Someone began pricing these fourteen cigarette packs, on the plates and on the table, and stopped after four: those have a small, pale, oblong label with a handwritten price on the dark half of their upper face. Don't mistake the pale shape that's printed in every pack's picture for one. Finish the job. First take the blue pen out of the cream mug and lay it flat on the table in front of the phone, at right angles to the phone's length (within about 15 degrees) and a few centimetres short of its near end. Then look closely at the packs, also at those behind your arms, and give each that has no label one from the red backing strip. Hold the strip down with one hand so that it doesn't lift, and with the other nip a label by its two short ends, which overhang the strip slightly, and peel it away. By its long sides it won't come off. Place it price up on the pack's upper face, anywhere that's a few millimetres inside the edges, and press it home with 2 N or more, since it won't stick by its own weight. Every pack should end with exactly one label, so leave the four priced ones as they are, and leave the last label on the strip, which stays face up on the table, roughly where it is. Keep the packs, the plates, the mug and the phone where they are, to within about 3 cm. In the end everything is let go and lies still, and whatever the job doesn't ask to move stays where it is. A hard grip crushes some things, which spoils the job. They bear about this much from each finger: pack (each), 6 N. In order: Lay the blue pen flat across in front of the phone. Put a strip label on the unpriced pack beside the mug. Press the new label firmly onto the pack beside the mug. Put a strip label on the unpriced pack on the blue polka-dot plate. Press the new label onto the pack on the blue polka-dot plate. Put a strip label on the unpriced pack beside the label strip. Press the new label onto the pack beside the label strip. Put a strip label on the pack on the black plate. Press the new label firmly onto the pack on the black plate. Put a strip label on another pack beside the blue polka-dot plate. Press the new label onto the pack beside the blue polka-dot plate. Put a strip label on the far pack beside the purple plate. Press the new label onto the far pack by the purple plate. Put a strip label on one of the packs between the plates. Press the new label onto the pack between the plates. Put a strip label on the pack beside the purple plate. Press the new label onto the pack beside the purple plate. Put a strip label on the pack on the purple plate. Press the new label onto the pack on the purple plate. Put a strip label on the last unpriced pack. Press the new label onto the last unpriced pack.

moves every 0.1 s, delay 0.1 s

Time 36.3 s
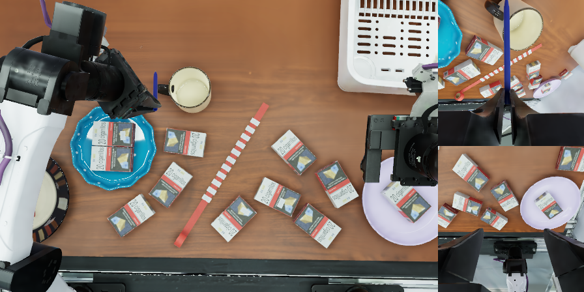C586 R566651255499597525600501500088 L463663283527595518575467558008

L457508518509472520493
L457508517509472520493
L456506516510472520493
L456506516511472521493
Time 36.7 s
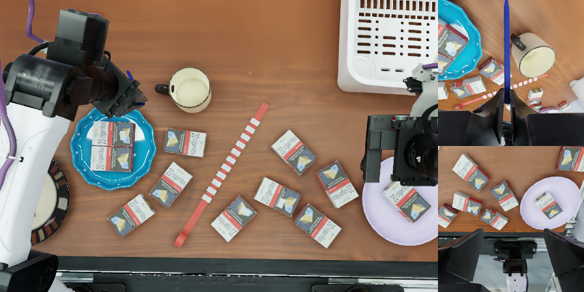C586 R566651255499597525600501500088 L455670287506597524566478571008

L456506515511472521493
L456506514511472521493
L455506515511472521493
L455509514510472522493
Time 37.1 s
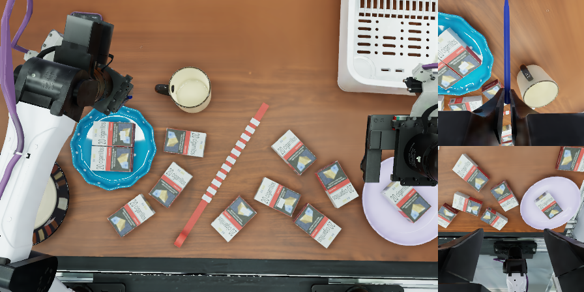C586 R566651255499597525600501500088 L446675291485595529553484583008

L455513513509472523493
L454520512508472523493
L453528511506473524493
L454530510506473524493
